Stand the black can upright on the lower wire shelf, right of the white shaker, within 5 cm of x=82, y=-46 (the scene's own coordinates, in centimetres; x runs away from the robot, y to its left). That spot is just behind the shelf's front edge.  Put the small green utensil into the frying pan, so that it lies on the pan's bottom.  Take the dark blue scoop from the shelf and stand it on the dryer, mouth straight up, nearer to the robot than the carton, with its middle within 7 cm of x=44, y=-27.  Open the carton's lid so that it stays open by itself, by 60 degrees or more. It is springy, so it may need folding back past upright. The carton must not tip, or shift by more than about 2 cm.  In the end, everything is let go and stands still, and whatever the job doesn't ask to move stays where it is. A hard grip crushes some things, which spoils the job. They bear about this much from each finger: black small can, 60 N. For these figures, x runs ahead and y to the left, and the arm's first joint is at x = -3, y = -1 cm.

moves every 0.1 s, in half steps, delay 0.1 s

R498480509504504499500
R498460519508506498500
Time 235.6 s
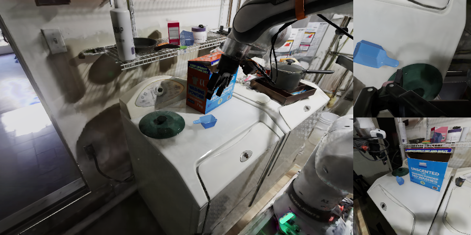C536 R536587401470595492438474426087e624498310

R495412542518516496493
R496370561525522494493
R496340573531528493491
R499328576531530493500
R497336583529530493492
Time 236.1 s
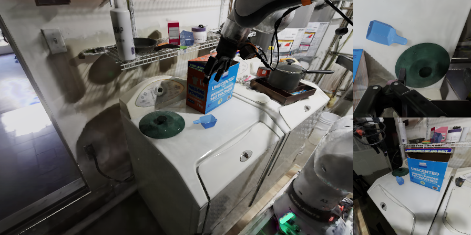C536 R533567411470595510430485430076e622498309

R495350592527528492495
R486376608525526492494
R475396623521524495500
R464424644518520496500
R453440661516516498500
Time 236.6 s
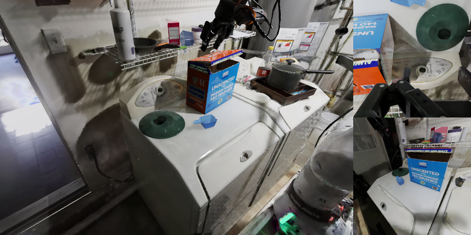C536 R530542428473592530421497439069e616497312

R441458680515514501500
R433470690515510505500
R429476697515510505495
R430478701514508507495
R431478699514506507495
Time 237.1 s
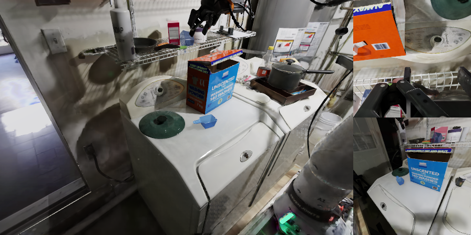C536 R519537458472587540417499444064e602496331

R430476695514506507500
R434476674514502507500
R437476654512502507500
R452480618510500506500
R463482589507498504500
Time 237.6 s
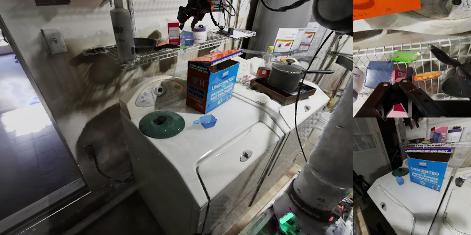C536 R510534486471583547415500448063e589502351

R478484554505496503500
R487486532
R493488516
R498492509
R501496504
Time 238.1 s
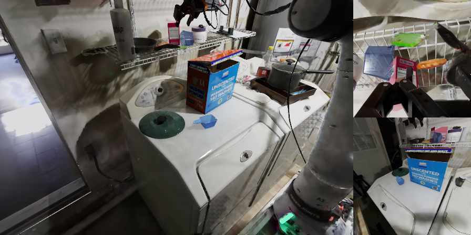C536 R507533492470581550415501448063e585506358

hold
hold
hold
hold
hold
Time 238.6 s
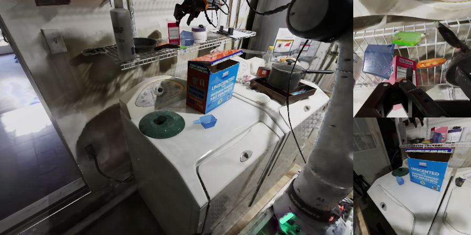C536 R507533493469582548416500446063e584507359

hold
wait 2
R499504502499510502500
R499510504499520506500
R496522511500544510500
R494534518503564514500
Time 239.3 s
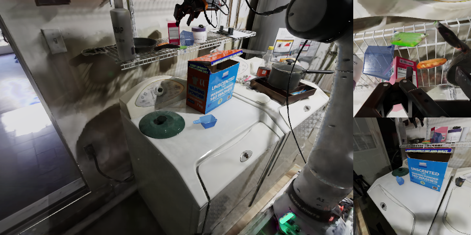C536 R507533493471582549413498451063e583507359

R491542523508578517500
R487548522508584519500
R488550521509586521500
R491546523511586520500
R494542526511586522500
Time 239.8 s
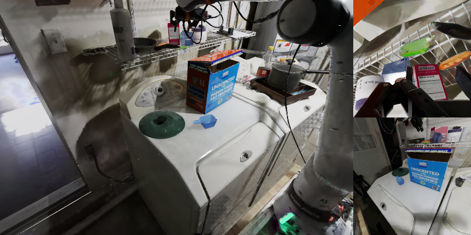C536 R506542496491580559401489498063e578510360

R494540528513586522500
R494536528511586520500
R492534528510588518500
R494536534512580516500
R493538543513574513500
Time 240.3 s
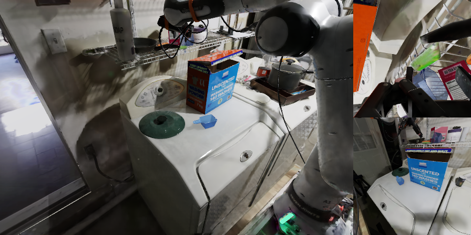C536 R506552499512580559414478547063e569517364

R501546555512552507500
R509554566511532504500
R511552563511518502500
R513548556507510503500
R508530543507508504500
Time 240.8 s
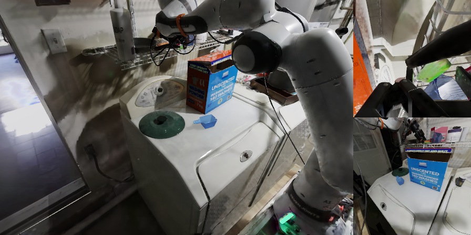C536 R508563507524578558426476563063e562528371

R500518535508504506500
R494506526508502506500
R492502520508502506500
R491500514506502507500
R491498512506502507500
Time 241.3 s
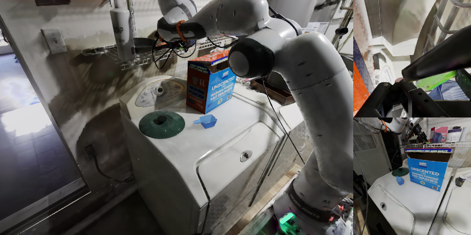C536 R509566511524578558426476563063e561531374

R491498512506502507500
R493498512506502507500
R493498512506502507500
R494500510505502505500
R495500505
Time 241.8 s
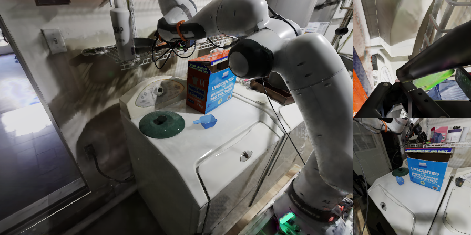C536 R508565512523577559427474563063e561532374

hold
hold
hold
hold
hold
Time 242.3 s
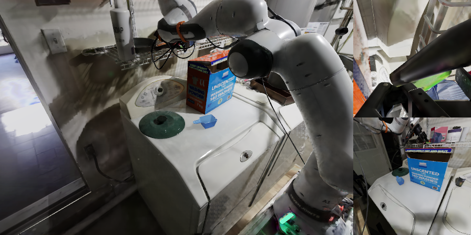C536 R508566512522577560428472563063e561532375

R502500500500500500460
R502500500500500500460
R501500498500500500460
R501500498500500500460
R500500500500500500460
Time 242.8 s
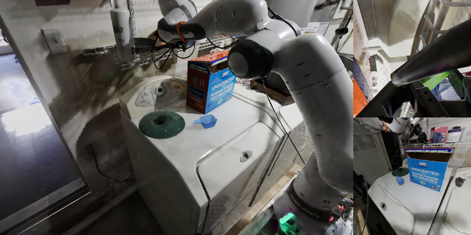C536 R508566512523577559428472563044e561532375

R500500500500500500460
R500500500500500500460
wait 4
R493498496
R488496491
R480474486502492500490
R473450482503486497490
R464422480507470494490
R454394478510456489490
R419392472516436488490
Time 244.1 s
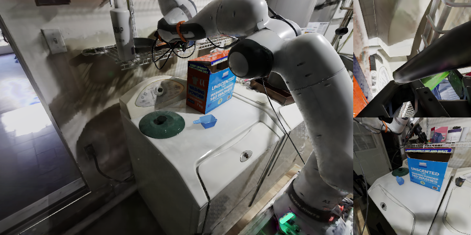C536 R508564511522577560424475560043e561530373

R388396469520418487490
R377428455518410481490
R385472447514410474490
R392494449514410472490
R394502451514410472490
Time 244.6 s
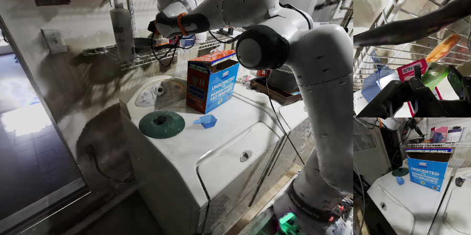C536 R483550508491567574403476511043e563524369

R396498452514410472490
R397492454514410474490
R395490457514410474490
R392488459517410476490
R399506482516428480490
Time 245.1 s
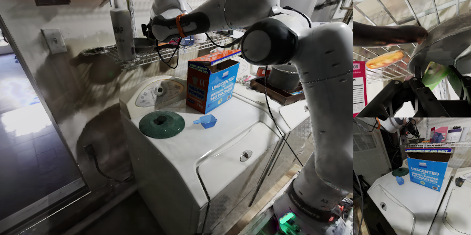C536 R462550500462564566410492457043e564525371

R407522505513444487490
R426542527510464491490
R441558538507478496490
R463552535503488497490
R478540528504492499490
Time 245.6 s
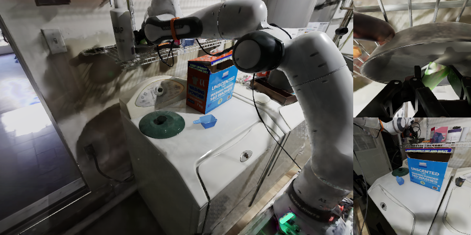C536 R450558501452564560422499438042e561534377

R486520518502494500490
R490506511502494500490
R493496506502494500490
R494492501502494500490
R496494499501494498490
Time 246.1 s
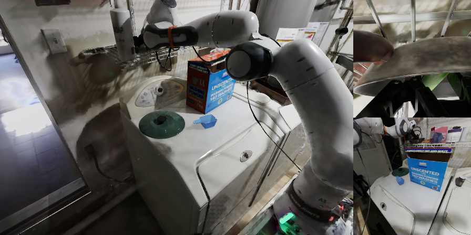C536 R449561503451563560422499438042e559540379

R496494499501494498490
R496496499501494498490
R496498499501494498490
hold
hold
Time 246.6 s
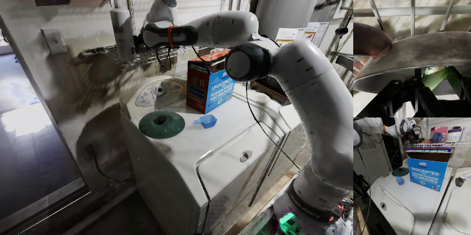C536 R448561503450562560423500436042e559541379

hold
R504502499
R504500499
hold
hold
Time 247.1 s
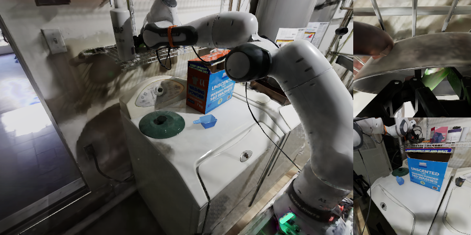C536 R448561503450563560424500436042e559541380

hold
hold
R501500498500500500522
R502500500500500500522
R502498500500500500522
R502498500500500500515
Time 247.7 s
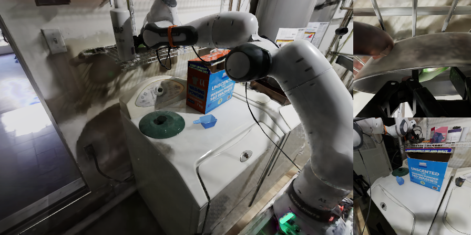C536 R448561503450563560424500436059e559541380

R501498498500500500506
hold
hold
hold
hold
hold
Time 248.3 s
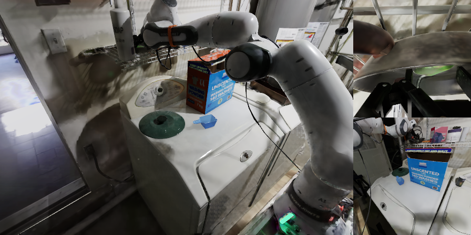C536 R448560503450563560424500436064e559541380

hold
hold
hold
hold
hold
hold
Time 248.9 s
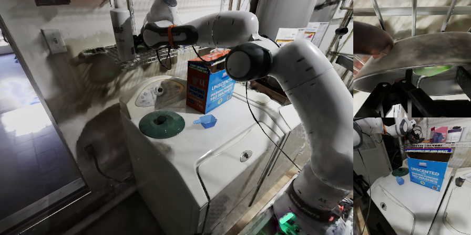C536 R448561503450563559424500435064e559540379

hold
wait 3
R503486495
R508472490
R526444480501500496500
R542422470502500491500
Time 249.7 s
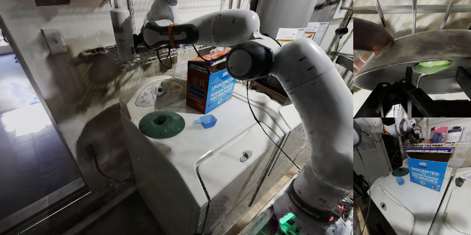C536 R449558502450563560424500435064e560537378

R573422477508498472500
R600434487513498452500
R624452502521498431500
R635464514527498420500
R636470518530498415500
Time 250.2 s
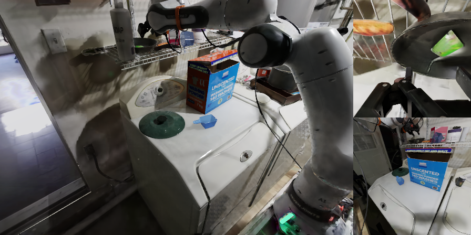C536 R465544501465568565429526435064e565527373

R634472518530498415500
R630470521531498415500
R631470523531496413500
R623480533531496413496
R617492543530496415500
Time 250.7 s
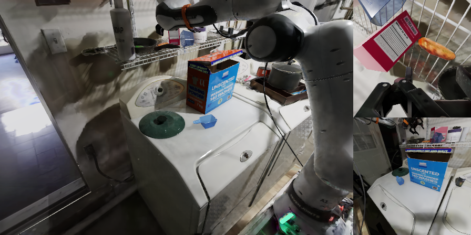C536 R489539507497563577456569442063e567521369

R603508554528498419490
R591520563529498421494
R560520556524498443495
R528514549518496461500
R498504537513496478500
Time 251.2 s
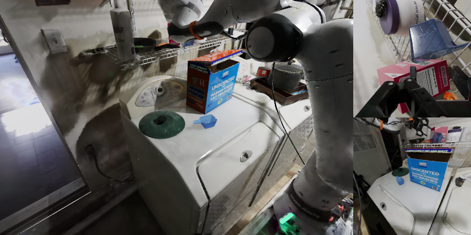C536 R508545517521550584489587451054e568520368

R484492528512496489500
R476484520511496493500
R473478517511496495500
R473476517511496495500
R473476517511496495500
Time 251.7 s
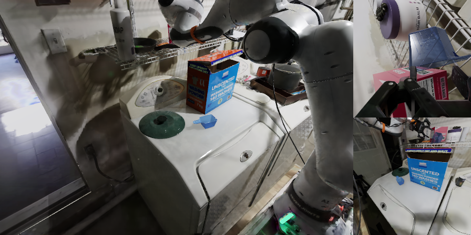C536 R510547518522549584493587451054e567522369

R473476517511496495500
R475478514510498498500
R478480511508498500500
R485480508506500501500
R493484506
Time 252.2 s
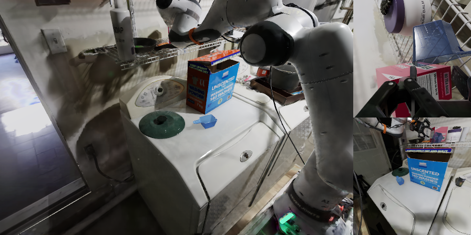C536 R506545520521546586496589454054e566523370

R500488502
R504496499
R505500497
R505504497
R503504495
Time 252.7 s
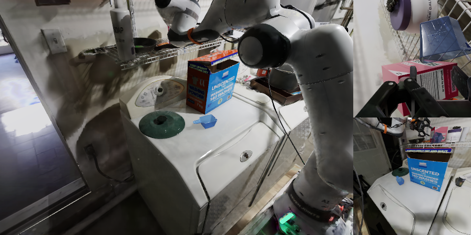C536 R506543521521544587495589455054e565525371

R503504495
R503504495
R503504495
R503504495
R503504495
R503504495
R503504495
R501504496
R501502496
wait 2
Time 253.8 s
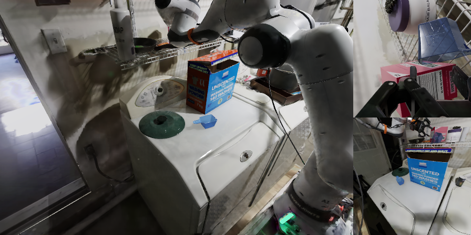C536 R506544521522545587495589455054e565525371

hold
R502500501
R504502507
R504506518502502500500
R507510529
R507514537
R507516546
R504516551
R500516553
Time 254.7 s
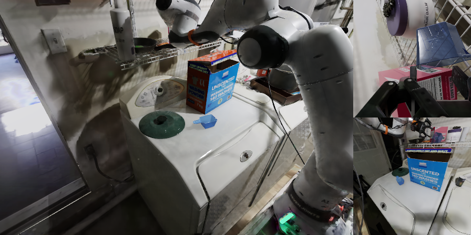C536 R509546523524545586495589455054e565526373

R496516552
R494516553
R491512549
R490510545
R489508540
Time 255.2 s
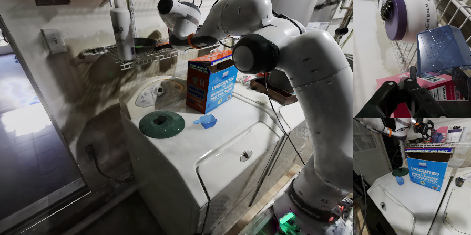C536 R511549529525544586493590456054e564531376

R487506534
R488504527
R487502522
R488502519
R488502517
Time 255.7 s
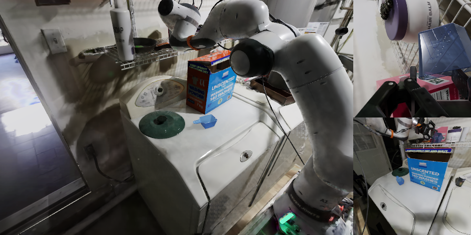C536 R511549531525544586493590457054e564534379

R490502517
R490498517
R491492514
R492486510
R493486504
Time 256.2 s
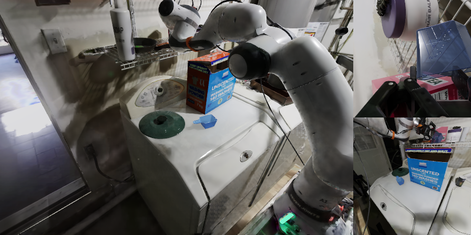C536 R510551533524545586495589455054e564537380

R494490501
R498496499
hold
hold
R501502498
